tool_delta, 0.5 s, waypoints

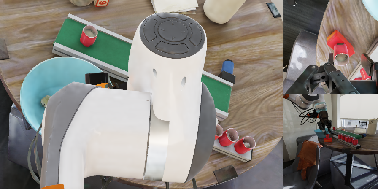R 219 637 241, 23 97 0, -8 2 100, 54. Camera 711, 28 85 45, 95 -31 0

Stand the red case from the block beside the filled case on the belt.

R497491511499497502499
